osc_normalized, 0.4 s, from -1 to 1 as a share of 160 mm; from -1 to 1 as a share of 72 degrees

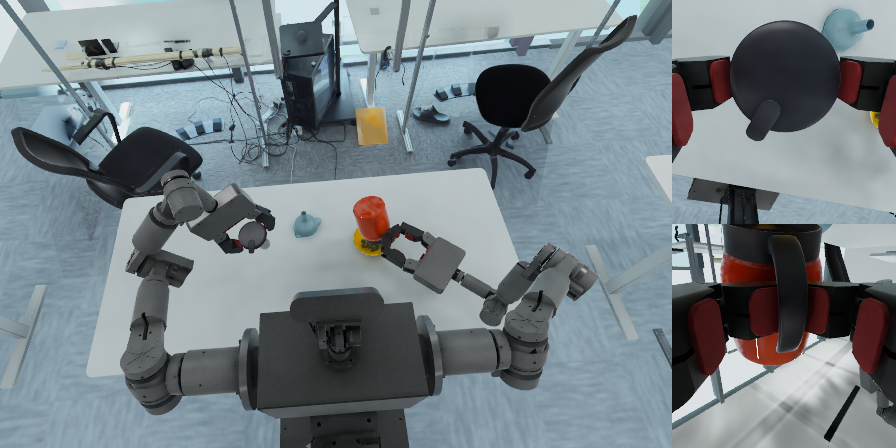R 511 -197 167, 64 77 -2, -77 64 -1, 1. L 484 261 259, 19 -20 -96, 41 -87 27, 85. Camera -165 2 1395, 51 -2 -86, -7 -100 -2

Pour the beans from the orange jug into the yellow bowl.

[0.083, 0.042, 0.146, -0.099, 0.132, 0.006, 1.00, -0.001, 0.002, -0.002, 0.000, 0.000, 0.000, -0.25]
